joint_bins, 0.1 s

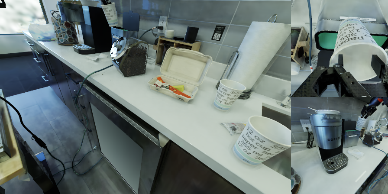R joints -15 6 27 -104 -22 143 29, 720 104 339, 59 -6 -80, 9 100 0, 53. Camera 206 -686 302, 64 53 -56, 68 -73 9

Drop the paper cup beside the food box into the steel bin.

129 129 128 129 126 128 131 153
